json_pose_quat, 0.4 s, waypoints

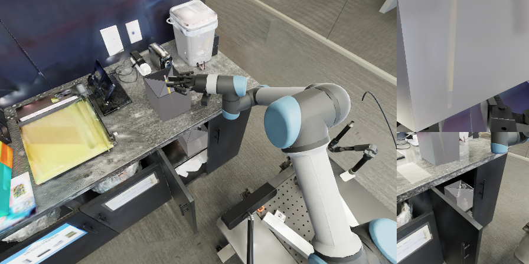R 837 211 176, 70 70 -12, -70 71 10, 30. Camera 201 475 812, 47 -29 -83, -53 -85 -1
{"arm": {"position": [0.837, 0.211, 0.176], "rotation": [0.601, -0.251, 0.703, 0.285], "gripper": 0.030}}

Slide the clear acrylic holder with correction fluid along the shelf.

{"arm": {"position": [0.811, 0.188, 0.204], "rotation": [0.591, -0.290, 0.711, 0.246], "gripper": 0.029}}
